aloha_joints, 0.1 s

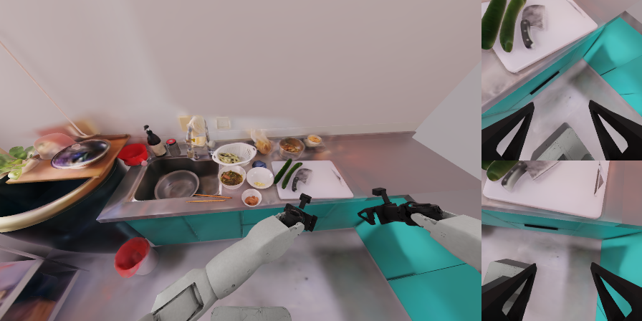R joints 29 -74 -5 101 -67 -39 4, 484 -529 351, 49 12 -86, 23 -97 0, 89. L joints 19 9 -57 -95 53 48 -33, 483 -225 319, 46 -51 -73, -60 -78 16, 89. Torso joints -205. Base. Camera 153 61 998, 72 1 -69, 1 -100 0
[0.337, 0.155, -1.000, -1.662, 0.930, 0.834, -0.576, 0.99, 0.501, -1.291, -0.088, 1.770, -1.167, -0.688, 0.062, 0.99, -0.205, 0.000, 0.000, 0.000]

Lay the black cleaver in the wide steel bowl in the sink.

[0.337, 0.155, -1.001, -1.662, 0.930, 0.833, -0.576, 0.99, 0.501, -1.291, -0.088, 1.770, -1.167, -0.688, 0.062, 0.99, -0.205, 0.010, 0.002, -0.004]
